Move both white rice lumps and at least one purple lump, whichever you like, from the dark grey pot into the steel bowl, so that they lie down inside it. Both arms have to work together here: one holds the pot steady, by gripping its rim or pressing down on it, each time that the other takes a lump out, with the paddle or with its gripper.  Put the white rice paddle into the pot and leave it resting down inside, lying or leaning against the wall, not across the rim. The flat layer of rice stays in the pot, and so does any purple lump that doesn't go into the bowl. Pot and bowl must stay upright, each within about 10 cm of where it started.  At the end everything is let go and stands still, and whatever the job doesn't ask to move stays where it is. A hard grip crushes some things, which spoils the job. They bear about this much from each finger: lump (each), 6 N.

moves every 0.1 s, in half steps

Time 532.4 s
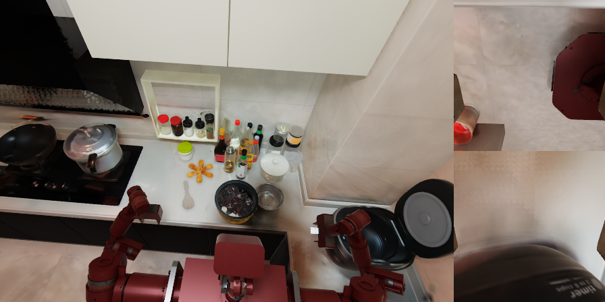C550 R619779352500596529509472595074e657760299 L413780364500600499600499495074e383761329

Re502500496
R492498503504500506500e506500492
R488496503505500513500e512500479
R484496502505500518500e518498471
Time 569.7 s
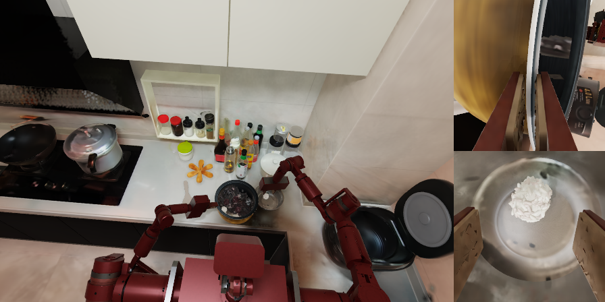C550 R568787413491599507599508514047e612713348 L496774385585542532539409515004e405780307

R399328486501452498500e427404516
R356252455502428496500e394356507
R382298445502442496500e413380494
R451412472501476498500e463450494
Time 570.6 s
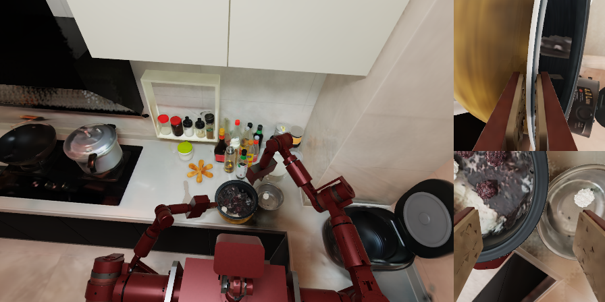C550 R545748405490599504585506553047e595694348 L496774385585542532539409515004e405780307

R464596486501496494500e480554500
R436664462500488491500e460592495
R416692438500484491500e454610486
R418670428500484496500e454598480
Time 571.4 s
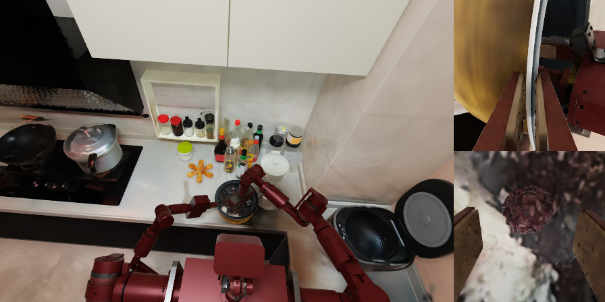C550 R526791391496600504578501562047e585717345 L496774385585542532539409515004e405780307

hold
hold
R500510500
R499518502
R499518502
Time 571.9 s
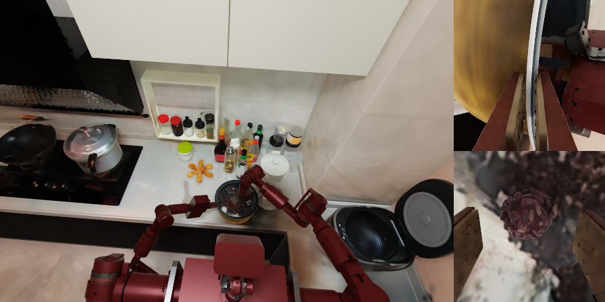C550 R525793391496600504578501562047e585718345 L496774385585542532539409515004e405780307

R498516499
R497514501
R499512502
R498512499
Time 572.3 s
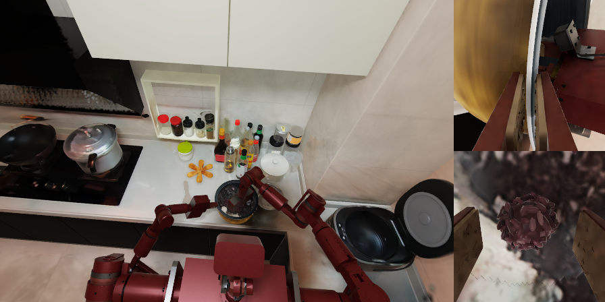C550 R525796391496600504578501562047e584719344 L496774385585542532539409515004e405780307

R498512499
R498510499
R500508500
R500508500
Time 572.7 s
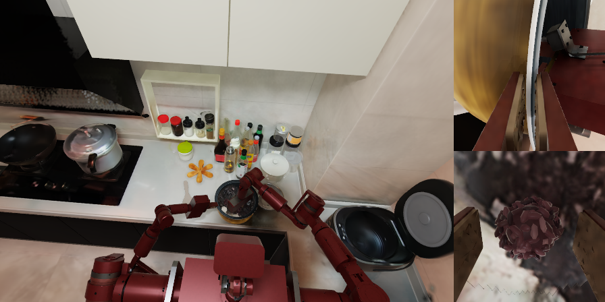C550 R525798391496600504578501562047e584720344 L496774385585542532539409515004e405780307

R500506500
R500506500
R500506500
R498506499
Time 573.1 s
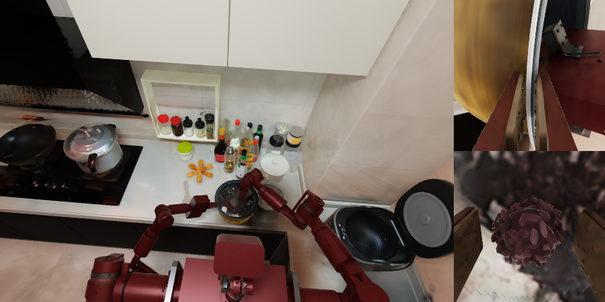C550 R525799391496600504578501562047e583721344 L496774385585542532539409515004e405780307

R497504501
R499504502
R500504500e502514496
R500504500e502514496
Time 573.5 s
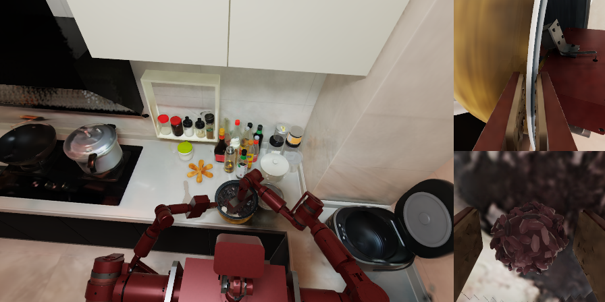C550 R525800391496600504578501562047e583722343 L496774385585542532539409515004e405780307

R501506498
R500506500
R500506500
R498504499
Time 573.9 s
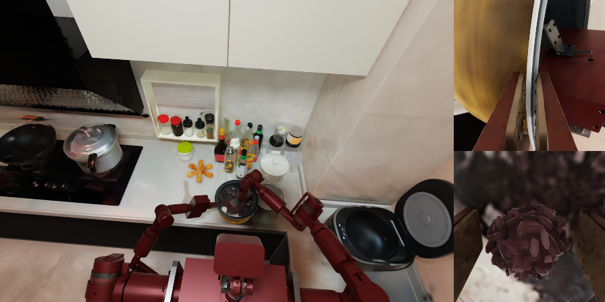C550 R525801391496600504578501562047e583723343 L496774385585542532539409515004e405780307

R500504500
hold
R500502500500500500483
R498500499500500500483
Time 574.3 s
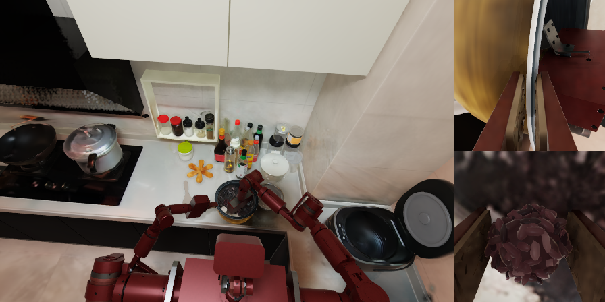C550 R525802391496600504578501562034e582723343 L496774385585542532539409515004e405780307

R498500499500500500494
hold
hold
hold
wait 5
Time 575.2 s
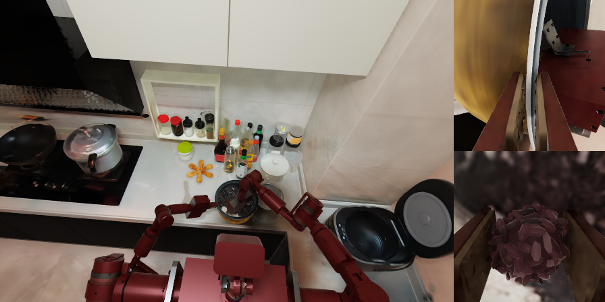C550 R525802391496600504578501562031e582723343 L496774385585542532539409515004e405780307

R500500500500500500506
R500500500500500500506
hold
hold
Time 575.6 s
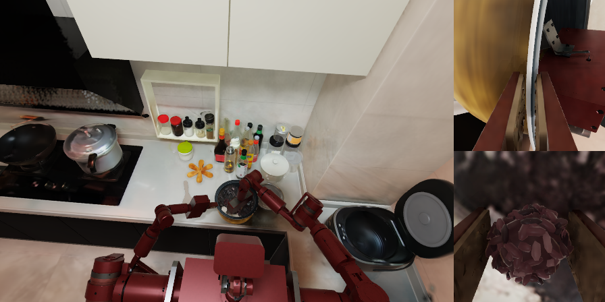C550 R525802391496600504578501562037e582723343 L496774385585542532539409515004e405780307

hold
hold
R500500500500500500492
R500500500500500500492
hold
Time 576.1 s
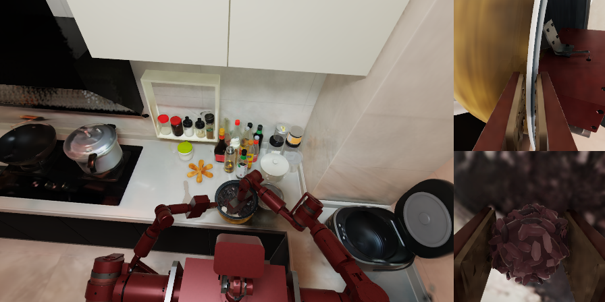C550 R525802391496600504578501562031e582722343 L496774385585542532539409515004e405780307

hold
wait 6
R501456512501494498500e495472506
R500358529500480496500e478408514
R493292525498472495500e465364510
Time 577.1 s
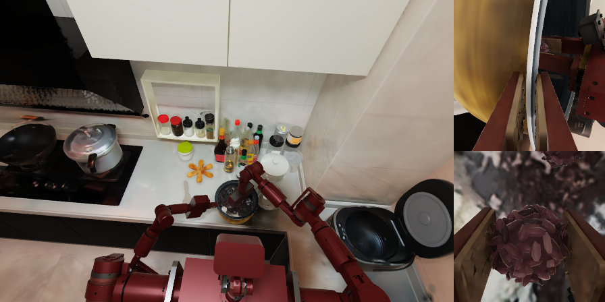C550 R525783395498600503571499570031e580713344 L496774385585542532539409515004e405780307

R491324509499478497500e470386500
R496424500500490500500e490452498
R499486502
hold
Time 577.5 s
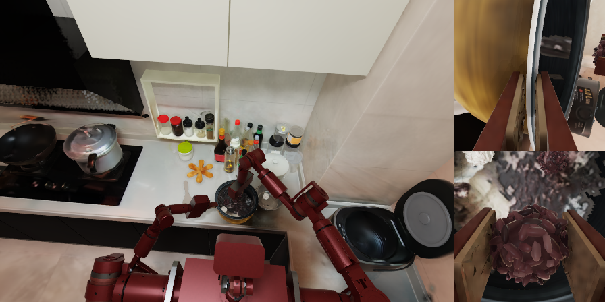C550 R524767395498600502566500575031e578700345 L496774385585542532539409515004e405780307

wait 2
R513500506500498500500e509502504
R548502526502490501500e540506514
R590506543502482501500e578512522
R627510548502476501500e608518524
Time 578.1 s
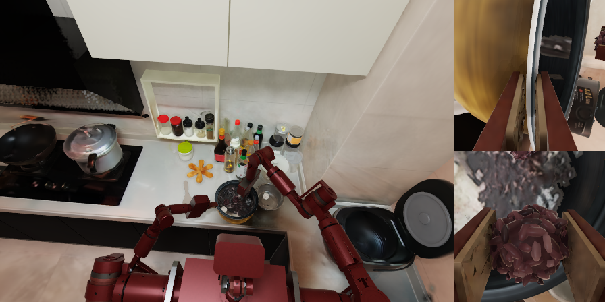C550 R538767402497600503557499582031e588702347 L496774385585542532539409515004e405780307

R650514543503472499500e628522518
R660518530502472496500e632520509
R649520514500474496500e622518497
R618516505499478497500e598514491
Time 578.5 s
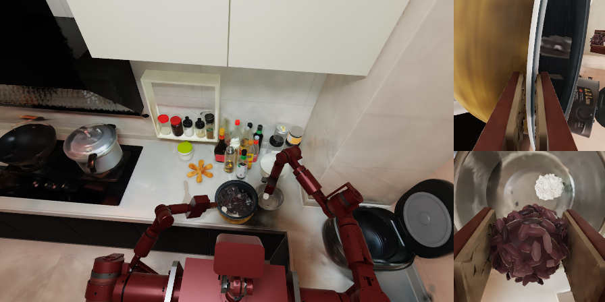C550 R569771407498600504538497593031e613706349 L496774385585542532539409515004e405780307

R571510499498488499500e559508491
R529504500e526502496
R504500500
hold
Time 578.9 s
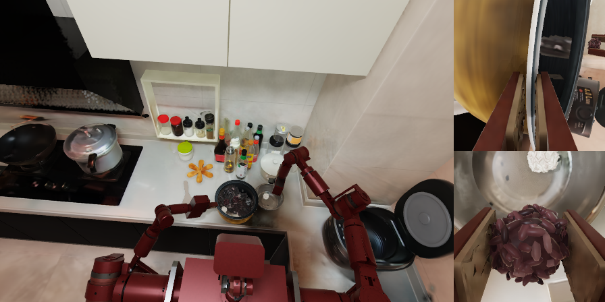C550 R575772407499600503534498594031e619708348 L496774385585542532539409515004e405780307

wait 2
R500538504e501520498
R499624508501498503500e494564493
R500686500501494503500e489594486
R502652490e489576486
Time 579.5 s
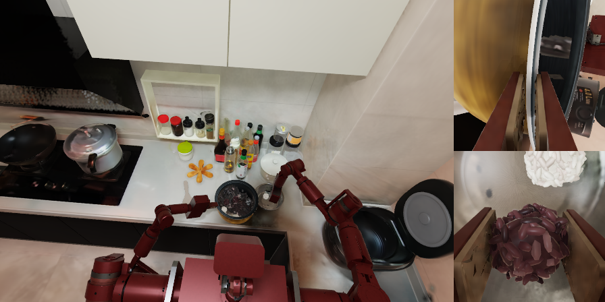C550 R575798407497600504532497595031e618719346 L496774385585542532539409515004e405780307

R502568490e493534492
R501512498
hold
hold
hold
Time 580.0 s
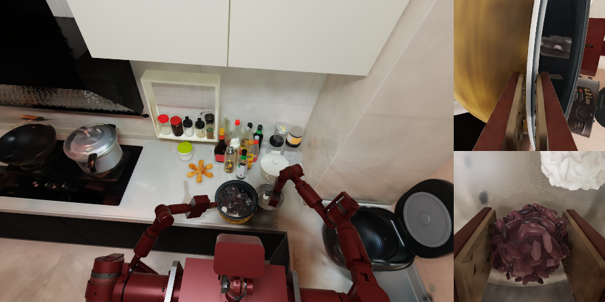C550 R575803407497600503532498595031e617723345 L496774385585542532539409515004e405780307

R498500499501498498517
R500500500501498498517
hold
hold
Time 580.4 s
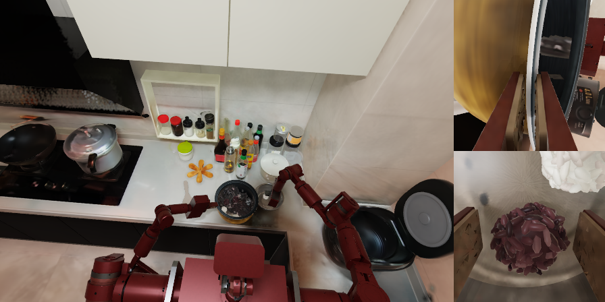C550 R575803407497600504531497595047e617722346 L496774385585542532539409515004e405780307

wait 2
R500488500
R500476500
R499472502
R499472502
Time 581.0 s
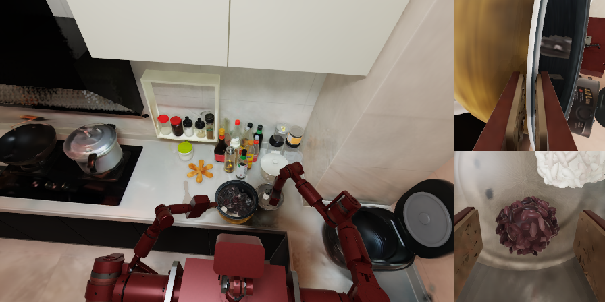C550 R575799407498600504531497595047e618720346 L496774385585542532539409515004e405780307

R500472500
R500482500
R500482500
R500476500
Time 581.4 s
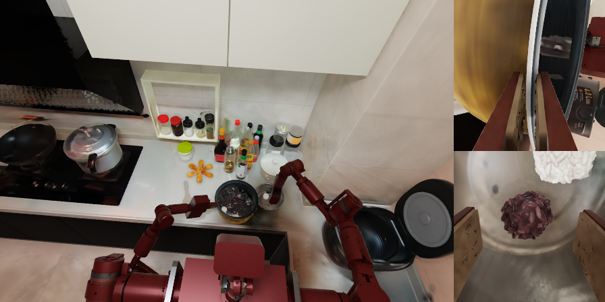C550 R575794407498600504531497595047e619718346 L496774385585542532539409515004e405780307

R500472500
R500472500
R500484500
hold
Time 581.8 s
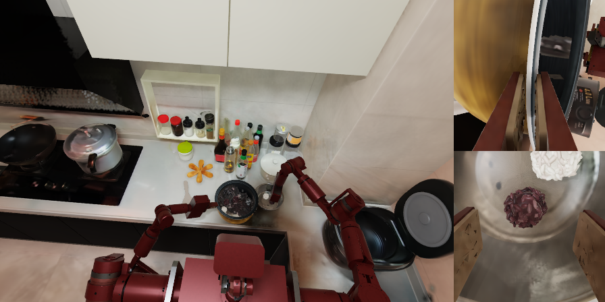C550 R575790407498600504531497595047e619716347 L496774385585542532539409515004e405780307

hold
hold
R469472491496490509500e495492502
R400404468494462528500e486476507
R363352448496440538500e481466509
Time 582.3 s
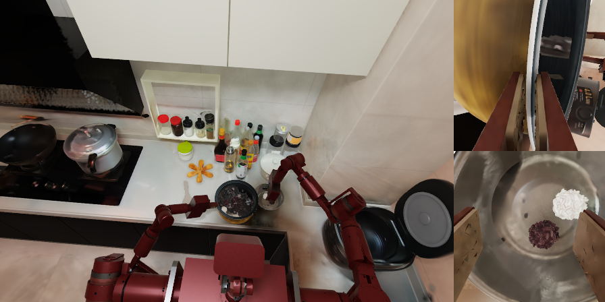C550 R562776402484599499512503599047e618713347 L496774385585542532539409515004e405780307

R396372453500450530500e482472507
R459444479499480513500e492488503
R493492497
hold
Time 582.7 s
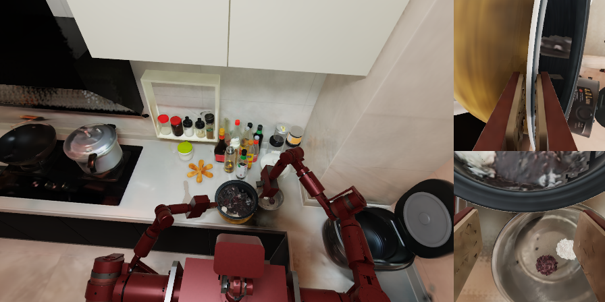C550 R552764398475597496496503600047e615710348 L496774385585542532539409515004e405780307

hold
hold
R487506501500498504500e494506499
R450524504500490511500e471518500
R406544504500482520500e438530501
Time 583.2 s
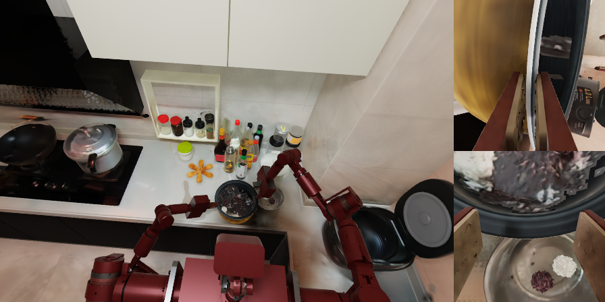C550 R545767399469595494490503599047e610713348 L496774385585542532539409515004e405780307

R371560495499478526500e419542495
R356572484499476528500e406544489
R355578470499478528500e405542482
R370572462500482524500e416538478
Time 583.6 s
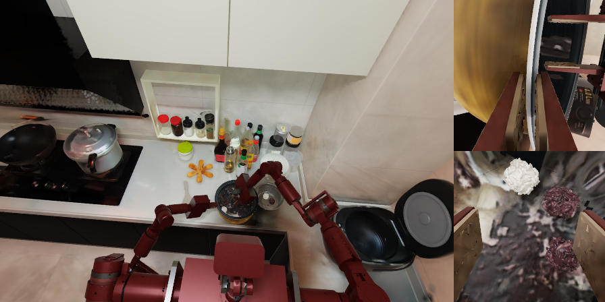C550 R515782395452587488473498596047e593721346 L496774385585542532539409515004e405780307

R399558461498486519500e430528480
R439534475500490511500e456514487
R475512487e483504494
R495502496
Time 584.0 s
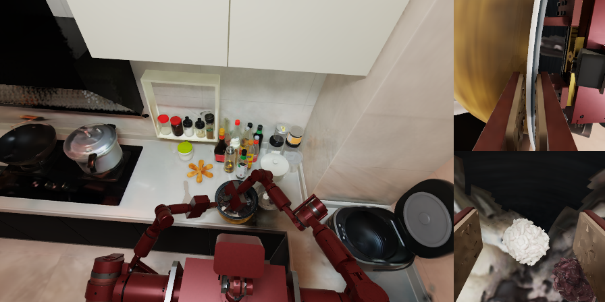C550 R504789390447583485467497594047e584724343 L496774385585542532539409515004e405780307

hold
hold
hold
R500510500
R500518500
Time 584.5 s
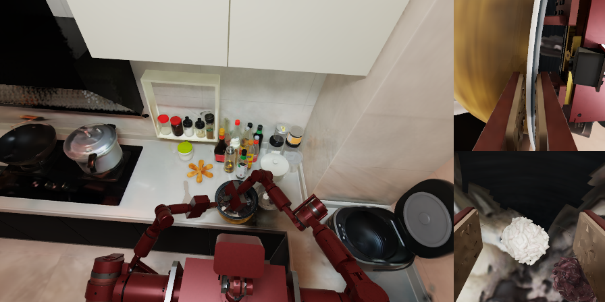C550 R504790390447583485467497594047e584724343 L496774385585542532539409515004e405780307

R500518500
R498516499
R498514499
R498512499
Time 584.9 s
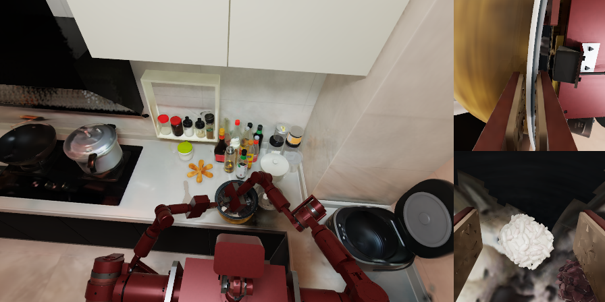C550 R504793390447583485467497594047e583725343 L496774385585542532539409515004e405780307

R500512500
R500512500
R500510500
R498508499
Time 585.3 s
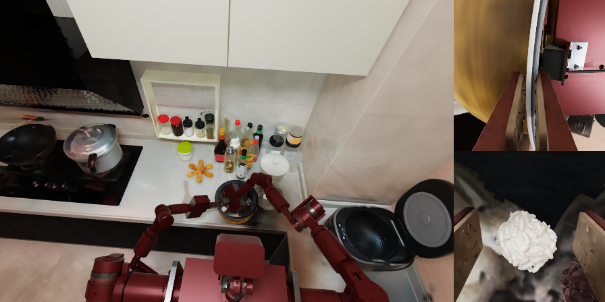C550 R504796390447583485467497595047e582725342 L496774385585542532539409515004e405780307

R500508500
R500508500
R500506500
R500504500
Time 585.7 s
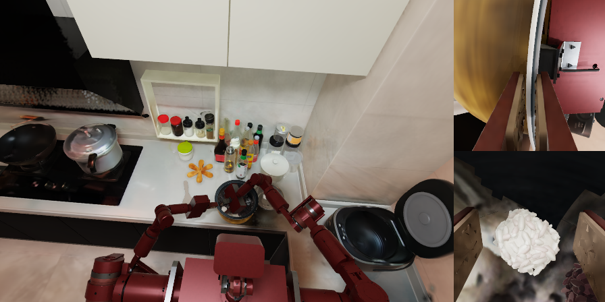C550 R504797390447583485468497595047e581725342 L496774385585542532539409515004e405780307

R500506500
R500506500
R500504500
R500504500
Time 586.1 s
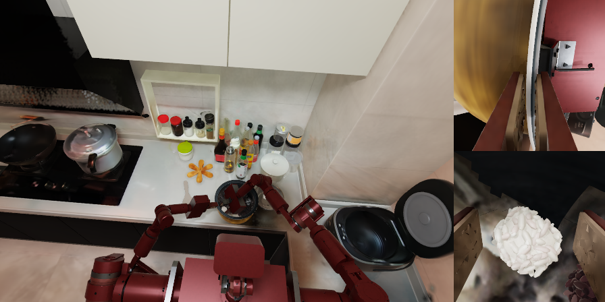C550 R504798390447583485468497595047e580725342 L496774385585542532539409515004e405780307

R500504500
R500504500
R498504499
R498506499
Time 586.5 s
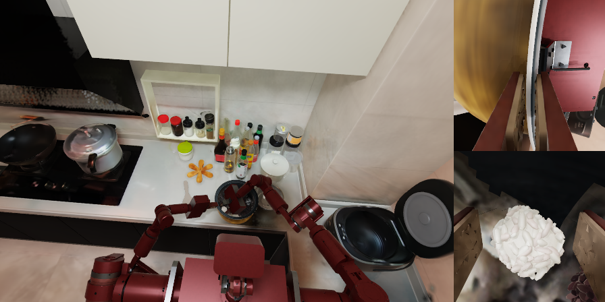C550 R504799390447583485468497595047e579725342 L496774385585542532539409515004e405780307

R500506500
R500504500
hold
R500500500500500500482
